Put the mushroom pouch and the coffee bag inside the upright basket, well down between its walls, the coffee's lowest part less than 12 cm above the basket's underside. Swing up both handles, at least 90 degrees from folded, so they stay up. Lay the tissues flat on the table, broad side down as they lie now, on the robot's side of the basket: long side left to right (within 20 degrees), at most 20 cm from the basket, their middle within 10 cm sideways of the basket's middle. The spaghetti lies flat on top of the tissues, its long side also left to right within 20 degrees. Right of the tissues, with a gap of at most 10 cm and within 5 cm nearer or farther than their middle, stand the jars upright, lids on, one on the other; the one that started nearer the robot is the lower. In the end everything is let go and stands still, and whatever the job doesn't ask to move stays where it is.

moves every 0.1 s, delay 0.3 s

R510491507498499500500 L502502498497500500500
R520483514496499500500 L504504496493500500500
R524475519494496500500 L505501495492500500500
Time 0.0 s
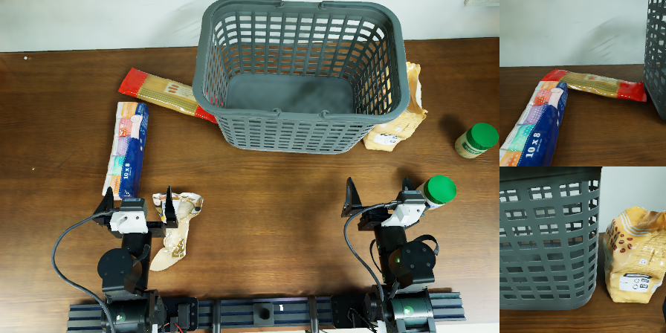C569 R568681311497508600600509502119 L442681307497510599600501503119

R508472514498492500500 L502489497497500500500
R505469515500490499500 L501484497498499500500
R510466517499490499500 L502487496495499500500
R520462521498492498500 L504489495494500500500
R511468515500493498500 L502486497
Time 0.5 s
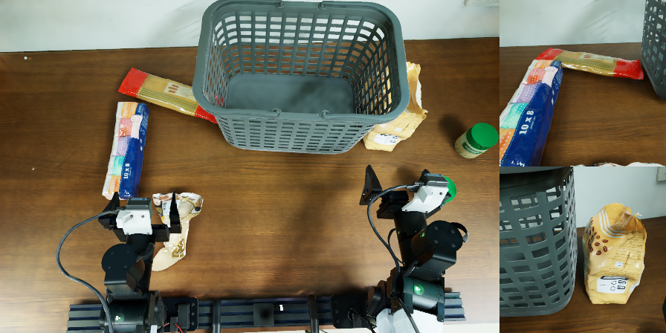C569 R578678316501517599599511498119 L443687305499522598600501501119

R510469515500492498500 L501486497497499500494
R516470516498493498500 L502489496495499499494
R524463521498495498500 L504489496494499499500
R516470515500495497500 L502487498497498499500
R516472517500495497500 L502487498497498499500
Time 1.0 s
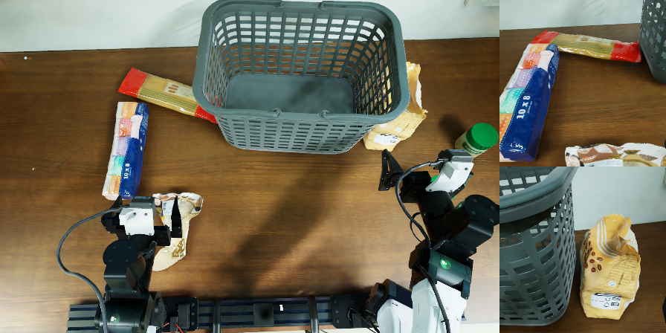C569 R586669322495523597599512502119 L445689303499534594600502500115

R519471520498495497500 L501488497495498499500
R525467525497495497500 L503489497494498499500
R519472518500496497500 L502487499497498499500
R517477522498495496500 L502488498496498499500
R517483528493494498500 L502490496493498499500
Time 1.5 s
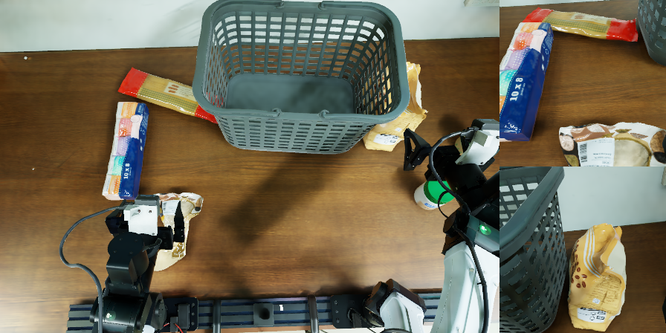C569 R595662331491531595599514505119 L447691301500545589600502498114

R517485528493494497500 L503489498494499499500
R514489530491493496500 L505490498493499499494
R509494532487491496500 L506492496491499499494
R509500539485489495500 L507493496489499499495
R506506542484489494500 L506492496489498498500
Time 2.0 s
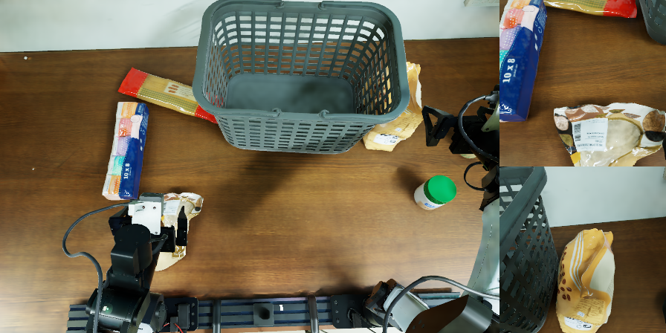C569 R602658340486543589598516508119 L448693298501557582600502497112

R505503530491492493500 L504489500495498498500
R505505531491492493500 L505490500495498498500
R504508532488492494500 L507491499493498499500
R504506531491493495500 L506491500494498499500
R503514531489493495500 L505491500494498499500
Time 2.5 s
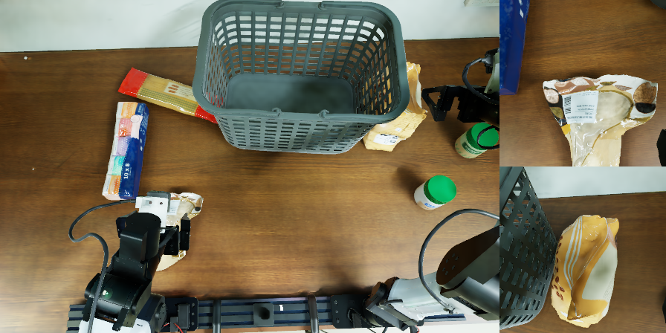C569 R605662352476563573597520515119 L451696295501572570600502496106

R502514529487493496500 L505492499493498499500
R502510529491493495500 L506491501494499499500
R499516522493495496500 L506490503496499498494
R497516515495497498500 L506490503498499498494
R496514512496498499500 L507490503499500498500
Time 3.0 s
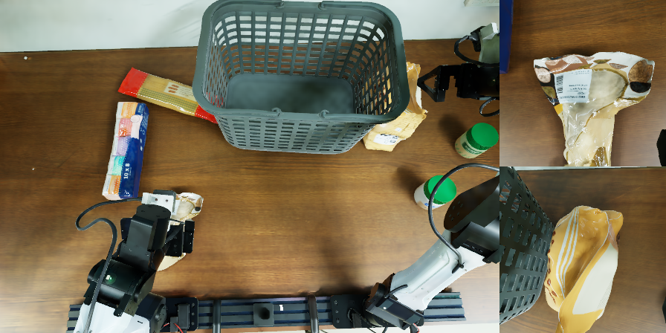C569 R606667363470577556595523519119 L453698292501582558600502496106

R495513510496498500500 L507490503499500497500
R495512508496499500500 L506490503499500497500
R495511508497499500500 L506490504
R495509507497499500500 L506490504500500497500
R495509507 L506490504
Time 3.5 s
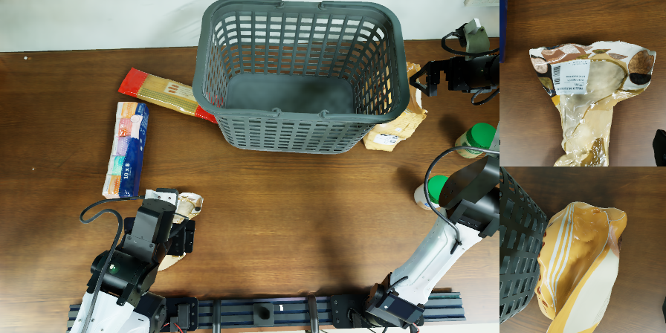C569 R605674367469582548595523521119 L453698291500586552600503496101

R495510507497500500500 L506489504500500498500
R495509506497500501500 L506489504
R496507506 L506489504
R497505505 L506489504501500497500
R497502504 L505489505502500497500
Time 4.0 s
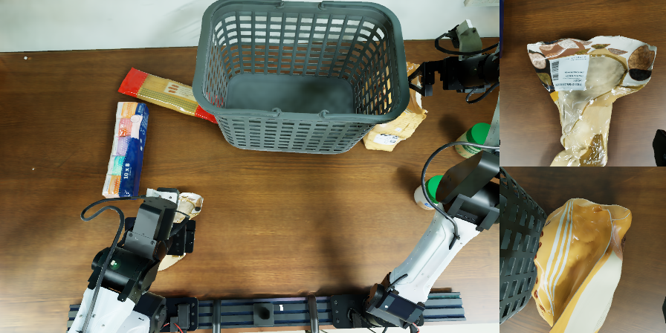C569 R604677369469584545595524521119 L454699290500587549600503496101

R497501504 L505489506502500497500
R497501504 L505489505502500498500
R497502504 L504491504
R497503503 L502495502
R498503501
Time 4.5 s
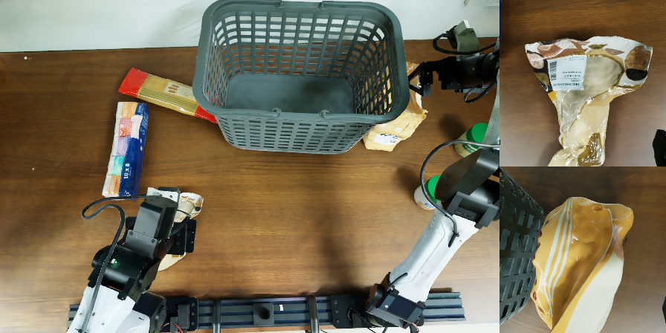C569 R604678369469584544595525521119 L454698291500587549600502496101

hold
hold
hold
R497513504498500503500 L501515500
R493526508497500506500 L501530500
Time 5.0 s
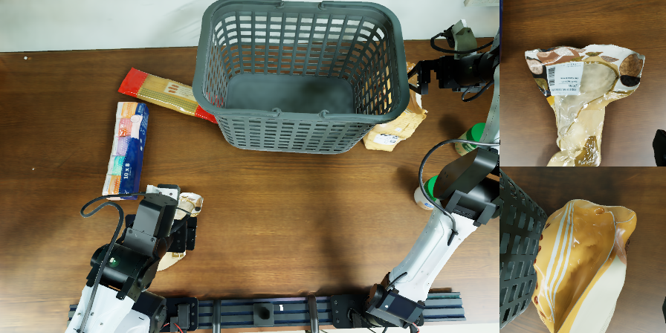C569 R603679370468584544595525520119 L455696292501587550600501497101

R492529509496499507500 L501536498499499500500
R488535508494499508500 L498546492496499501500
R487533507494499507500 L498545494497499501500
R487528508495500506500 L496545492496499502500
R490515507498500504500 L496534490496499502500
R493511507499500503500 L496529491497500502500
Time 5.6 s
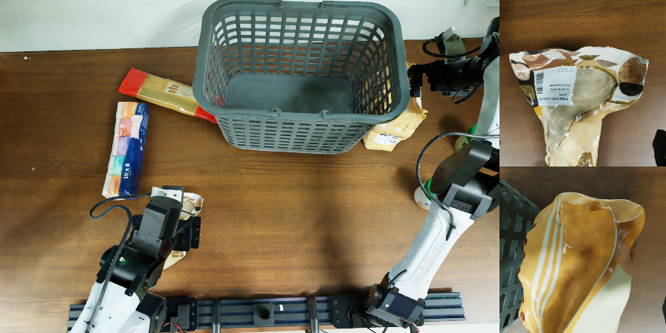C569 R601689372464585539593531518119 L456704294503585553600499497101

R494509507 L496526493
R495510507500500502500 L495527492497500502500
R493512504498499503500 L495526491497500502500
R493514503497499503500 L495523492497500502500
R495514503498499502500 L495522491497500502500
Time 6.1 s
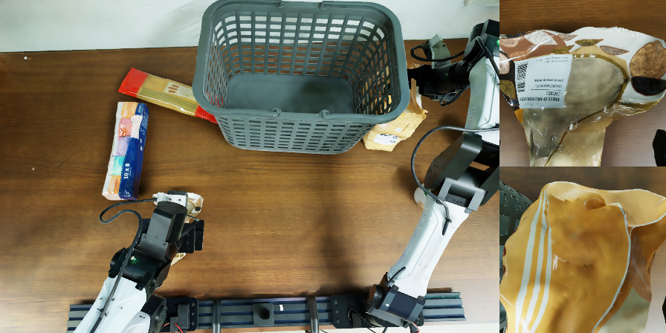C569 R599696374462586535592534516119 L457713294503585552600498497101

R497511503498500501500 L495522491497500502500
R498509502 L495521491498500502500
R498509503 L495520491498500502500
R499508501 L495517491497500502500
R499508500 L495514491497500502500
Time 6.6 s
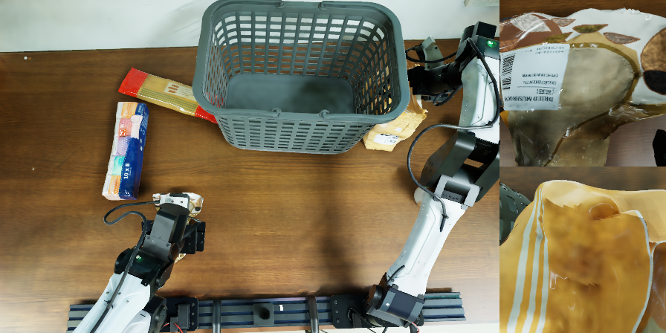C569 R596700375460586532592537516119 L457718294503586551600498497101

R499508498 L495512491498500502500
R499508498 L495511492
R499508498 L495511492
R499508498 L495511492
R500506498 L496508494
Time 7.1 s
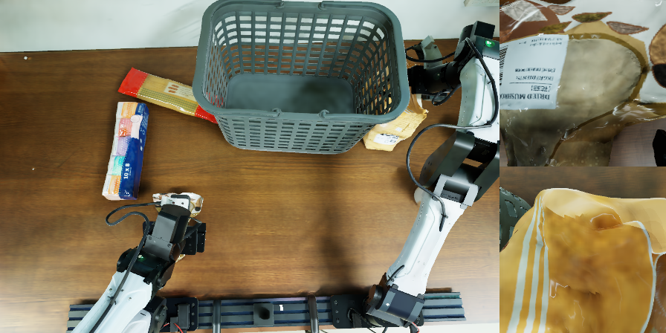C569 R596700376460586533592536516119 L457720294503586551600498497101

R501504499 L497505497
R501503499 L498502499
R501503499 L498501500
R501502499
hold
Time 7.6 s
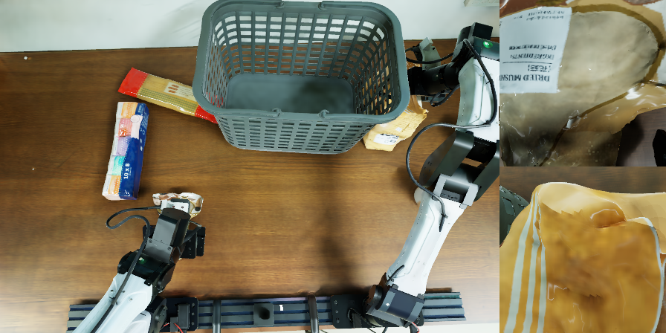C569 R596702376460586532592537516119 L456723291502587549600499497101

hold
hold
hold
hold
R501500500499500500460 L500500500500500500460
R500500500499500500460 L500500500500500500460
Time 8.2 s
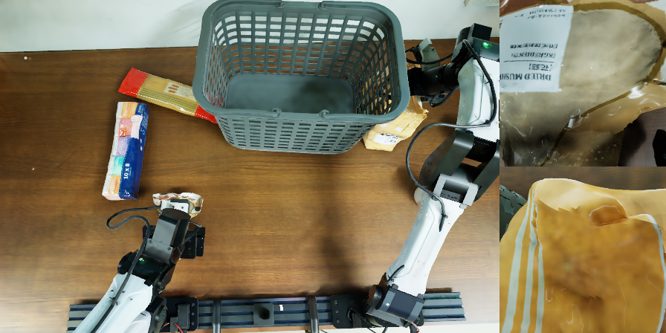C569 R596702376460586532591537516119 L456723291502587549600500497101

R501499501500500500460 L500500500500500500460
R501499501500500500460 L500500500500500500460
R501500500500500500460 L500500499500500500460
L500500499500500500460
L500500499500500500460
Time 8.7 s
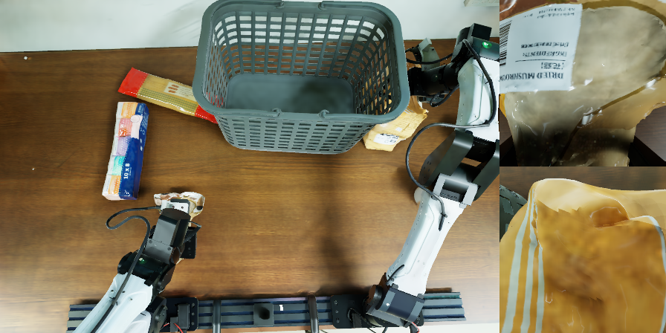C569 R596702376459586531591538515110 L456723292501587549600500497057

L500501499499500500460
R500495500 L500495499
R500490500 L500488499
R503480496 L501469501
R505471491503500499490 L502452504
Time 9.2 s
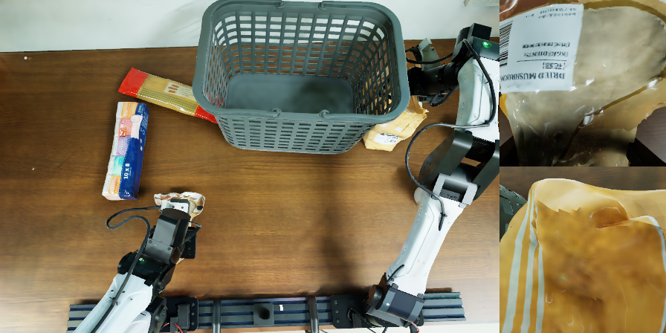C569 R596702376459586531591538515110 L455723292501587549600500497056

R508459486506500499490 L505435512505500498490
R512448480508500499490 L508425518508500496490
R512448483508501499490 L507445516508500496490
R508450492510500498490 L506467512507500497490
R501457498510500499490 L504483506504500498490
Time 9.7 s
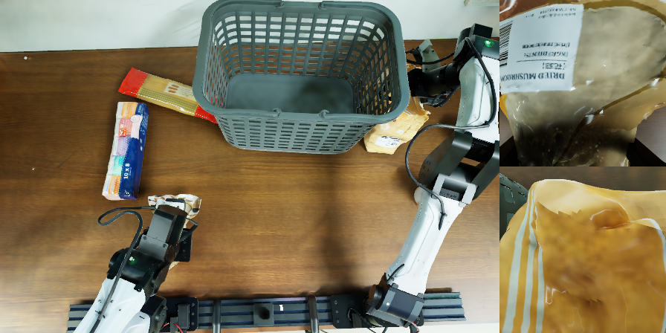C569 R596702373459587527591539515110 L454712288498590543600503497056

R497463500509499500490 L503486505503500498490
R496465499508499500490 L504485506503500498490
R496464500508499500490 L504485507503500498490
R496465500508500500490 L504487506503500498490
R497471501507500501490 L503493503
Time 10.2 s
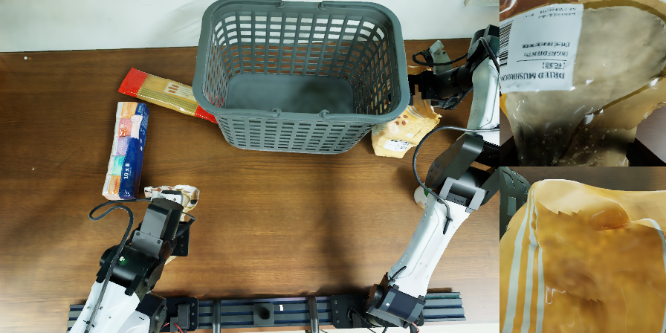C569 R599698369460587528592537514110 L455704290500588547600502497056

R497480500505500501490 L502497501
R499492501
hold
R501504500
R501504500
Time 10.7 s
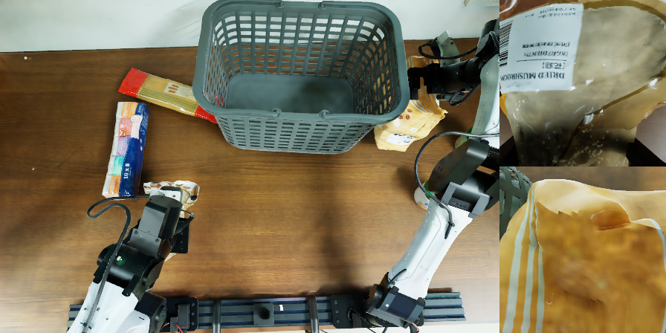C569 R598688369460585534592536518110 L455700292501587549600501497056

R502503500
R502501502
hold
hold
hold
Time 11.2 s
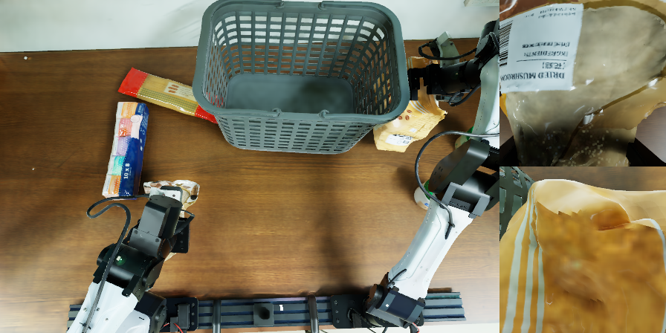C569 R598689369460585534591537517110 L455700292501587549600500497056

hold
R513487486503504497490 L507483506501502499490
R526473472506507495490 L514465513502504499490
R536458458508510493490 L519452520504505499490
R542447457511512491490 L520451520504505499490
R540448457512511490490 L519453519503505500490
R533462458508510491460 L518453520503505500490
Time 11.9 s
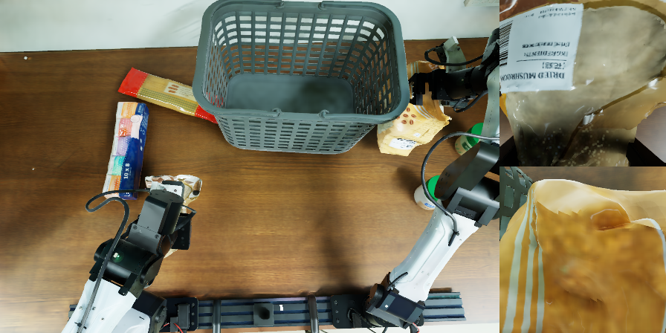C569 R603687364462585538593535514110 L458692294503586551600500494056

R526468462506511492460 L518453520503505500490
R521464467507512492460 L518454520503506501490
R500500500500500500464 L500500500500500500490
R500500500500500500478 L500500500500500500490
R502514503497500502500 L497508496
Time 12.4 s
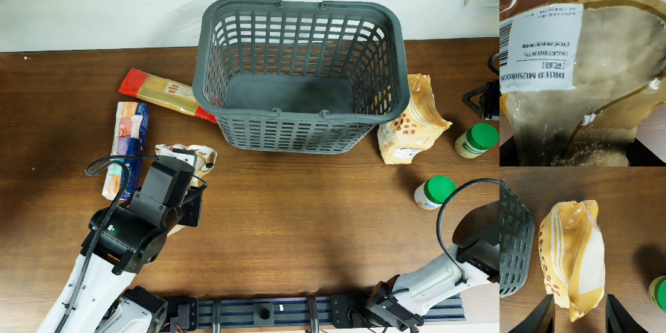C569 R618661347482578560598520503030 L467671302509584553599498486056

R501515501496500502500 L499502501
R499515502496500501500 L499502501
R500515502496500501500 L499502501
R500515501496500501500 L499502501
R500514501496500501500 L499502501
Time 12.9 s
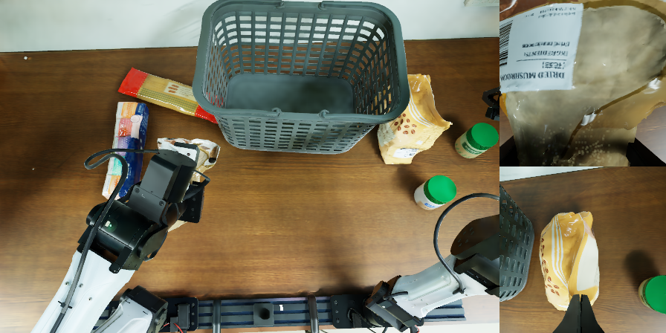C569 R619656346485575564598518503000 L468669303510584554599498485056

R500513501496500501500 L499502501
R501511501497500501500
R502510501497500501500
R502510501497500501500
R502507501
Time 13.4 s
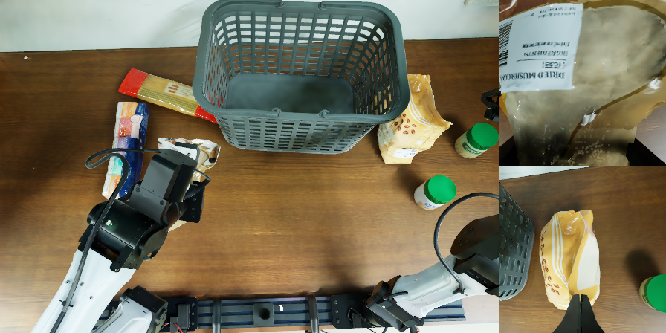C569 R619657346484575564598518503000 L468669303510584553599498485056

R501503500
hold
R499498500
R500498500
R500498500
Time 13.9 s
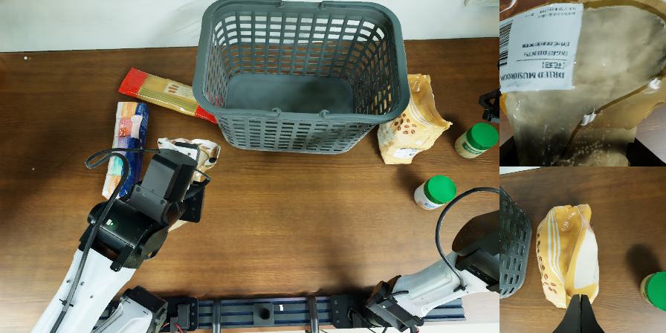C569 R619660346484577562598520502000 L468669303510584553599498485056

R500498501 L501500499
R500498501 L501499499
R500498501 L500498499
R500498501 L500498499
R500498501 L500498500
R500498501 L500498500
R500498501 L500498500
R500498500 L500498500
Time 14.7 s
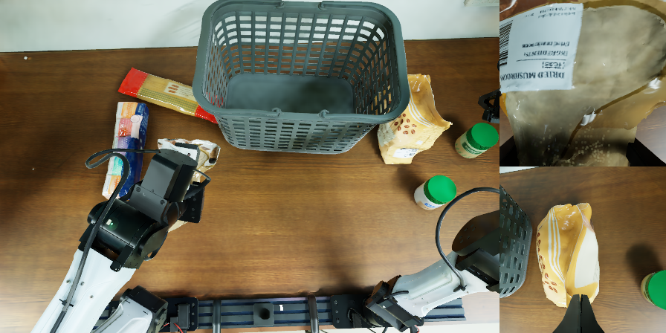C569 R619660346484577562598520502000 L468669302509585553599498485056

L500498500
hold
hold
hold
hold
R500500500
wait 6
R495506509498494497538
R491512519496487493538
R487518527495482490540
R487522528494480489539
R490523525494480488540
R492521524495480487540
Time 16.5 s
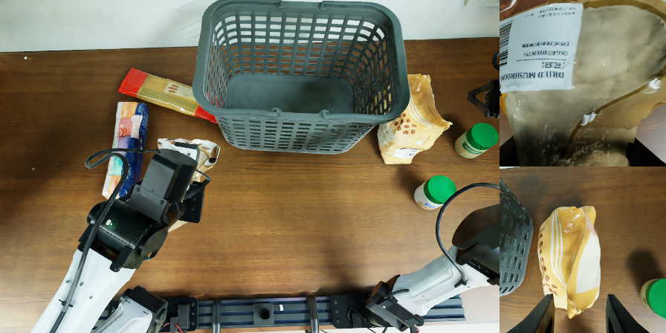C569 R617660349481579559598517509043 L468669302509584553599498485056

R496515516496486490533
R497517510495492494522
R497517506494496497509
R496519505494498499500
R496520505494499500500
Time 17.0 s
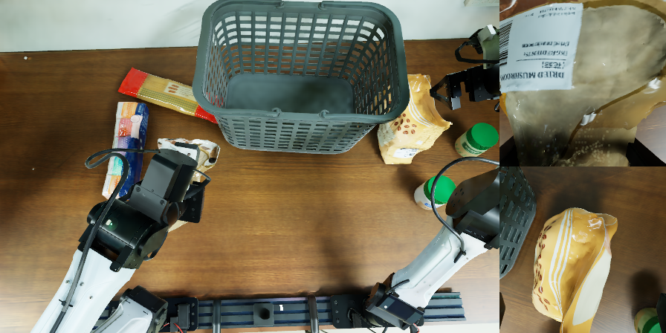C569 R612668359477585548595507532113 L468669302509584553599498485056

R496517504494499500500
R497514503495500500500
R497512503496500500500
R497512503496500500500
R497513503495500501500
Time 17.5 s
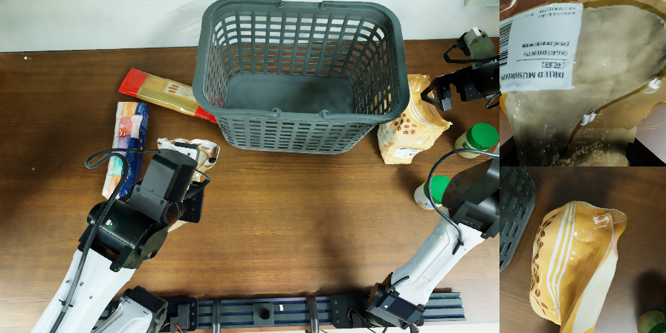C569 R611674361476588541594509534119 L468669302509584553599498485056

R497513502495500501500
R498510502497500500500
R499506501
R499505500
R499504500
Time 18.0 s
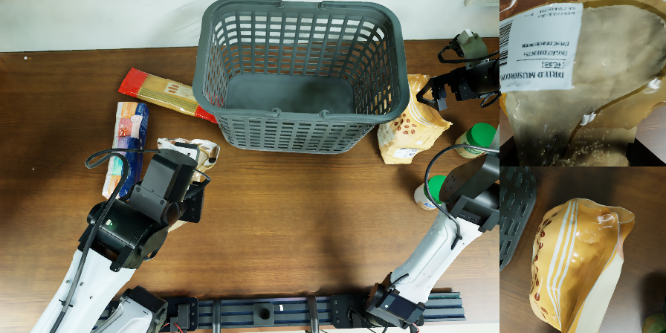C569 R610677362475589538593511535119 L468669302509584553599498485056

R499504500
R499504500
R500504500
R500504500
R500504499
R500504499
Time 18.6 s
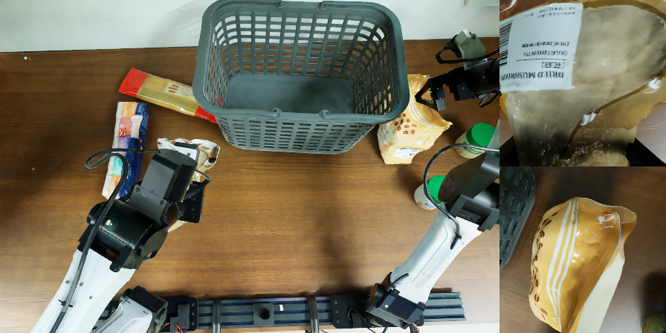C569 R609677362476590537593510535119 L468669302509584553599498485056

R500502500
hold
hold
R497515503496501502500
R494529505493501503500
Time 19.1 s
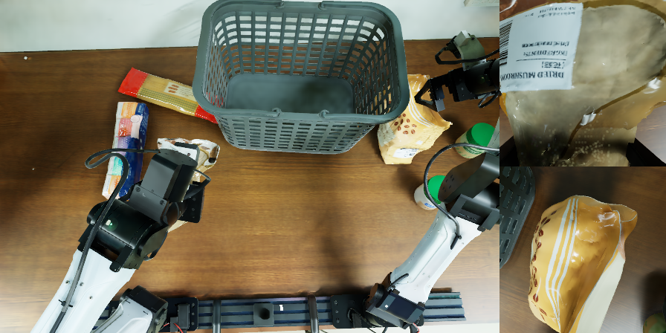C569 R609678362476590537593511535119 L468669302509584553599498485056

R494530505493501503500
R494532505493501502500
R494530504494501502500
R494531503493501502500
R495523501494501502500
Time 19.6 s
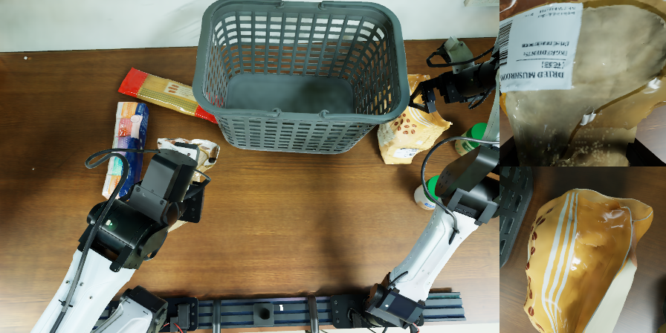C569 R607687363473591530593516533119 L468669302509584553599498485056

R497520500495500501500
R498515501497500501500
R498515501
R497515501497500501500
R496514499496500501500
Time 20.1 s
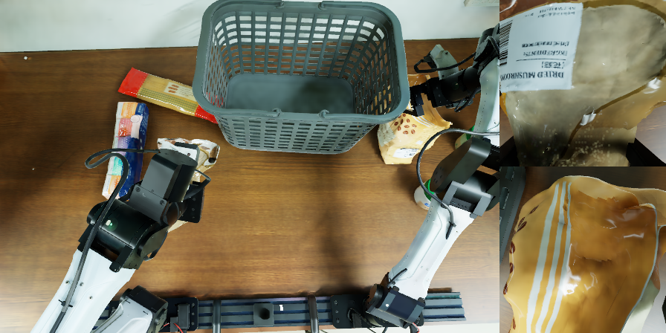C569 R606696364472593524593520531119 L468669302509584553599498485056

R497512500497500501500
R498510501
R499510500498500500500
R500511500497500500500
R500510500
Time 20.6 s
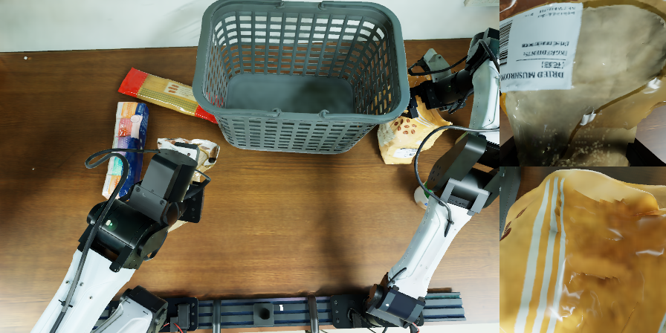C569 R604701365471593522593522531119 L468669302509584553599498485056

R501508500
R503504500
R503502500
R503502500
R503502500
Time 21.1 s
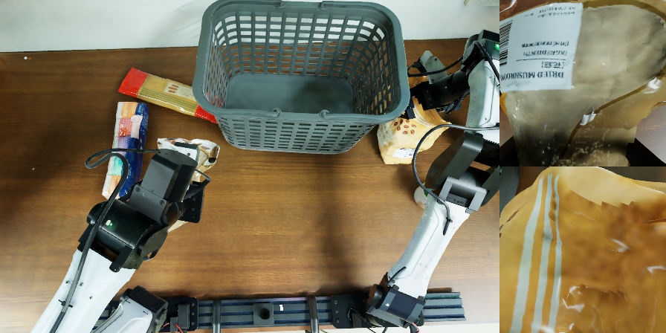C569 R603703365470593520592524530119 L468669302509584553599498485056

R503502500
R503502500
R503501500
R502501500
hold
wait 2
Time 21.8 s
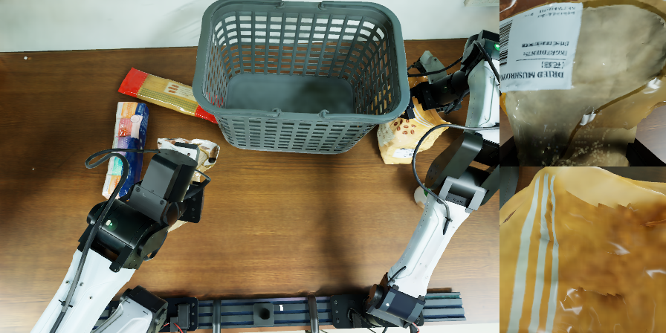C569 R603703365470593520592524530119 L468669302509584553599498485056

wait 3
R501500500500500500460
R501500500500500500460
R500500500500500500460
R500501500500499500460
R500501500500499500460
R500501500501499500460
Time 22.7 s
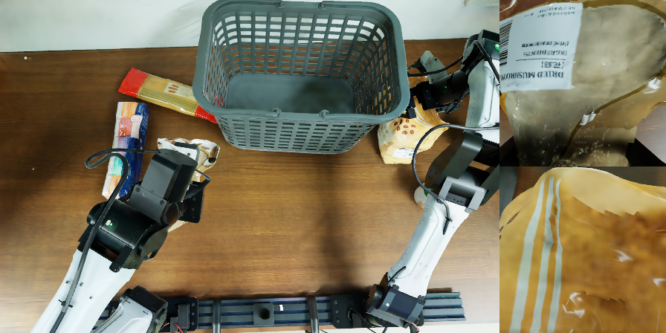C569 R603703365470593520593524530111 L468669302509584553599498485056

R500493499
R499485498
R496466488503499499490
R493447479505500499490
R492448480506501500490
R493451489508501500490
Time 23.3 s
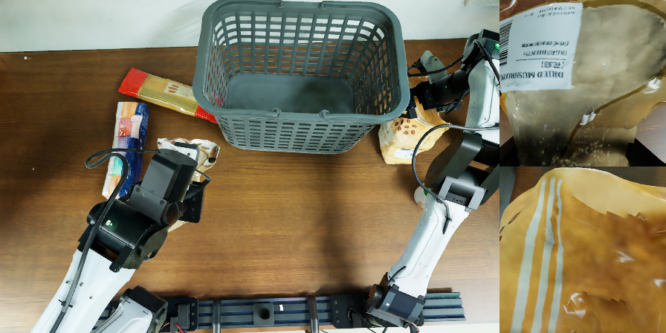C569 R604703365471594519593523530111 L468669302509584553599498485056

R494459497509501501490
R495468497507501502490
R495471497506501502490
R495470498506501502490
R495471499507501502490
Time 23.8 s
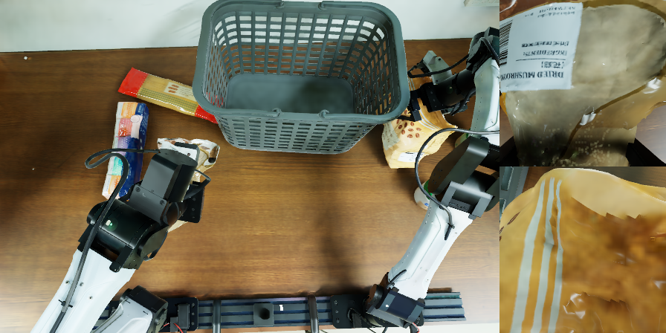C569 R603697360473595517593521531111 L468669302509584553599498485056

R496474501506501502490
R497482500504501502490
R499492502
R500498502
R500499502
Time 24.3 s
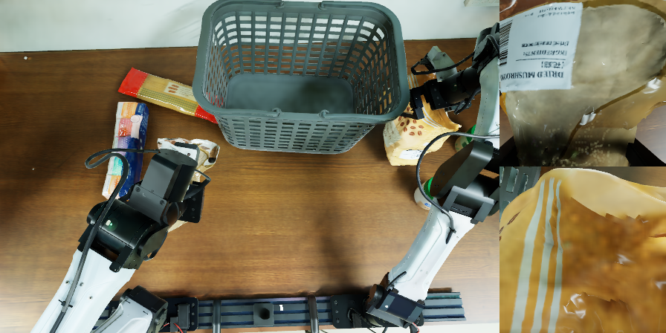C569 R602691359472593522593521532111 L468669302509584553599498485055

hold
R513484488504505499490 L506486506502502499490
R525468476508509497490 L511471512503504499490
R535455464511513496490 L516461517503505500490
R539449461513514496490 L518462518502506501490
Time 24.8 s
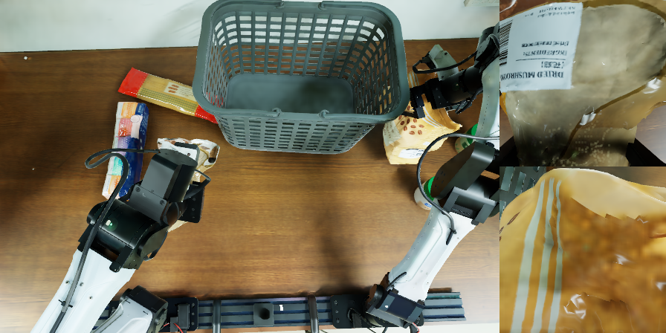C569 R602690359471593523592521532110 L468668302509584553599498485055

R534453461512513497490 L519465520501507501490
R530460464510513498490 L519466522502507501490
R520466474509511499490 L519473522502507501490
R511468482509510499490 L518479520501507501490
R505468487509510499490 L517484519500507501490
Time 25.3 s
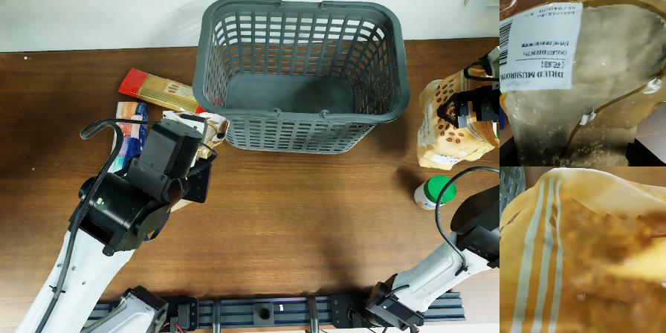C569 R617669344483589543598511516110 L474651309513581557598498480055

R501482493506507501490 L513492513499506501490
R496481499506507501490 L514494514500506500490
R491479503507508501490 L515493517500506500490
R487472505509509500490 L518490522501506499490
R489479504507507500490 L515496516500505499490
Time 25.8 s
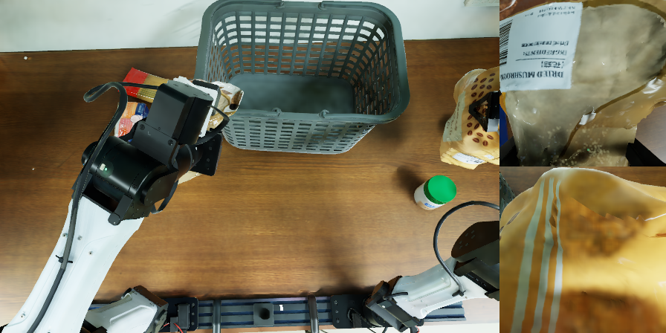C569 R622652337493582557600505505110 L479641317515579559597500476055

R483479507506507500490 L514499516500504499490
R482481511505507500490 L515498520501504498490
R480477514506509500490 L518496526502504497490
R487482511505508499490 L515499521501503497490
R488474510507509498490 L515500522501503497490
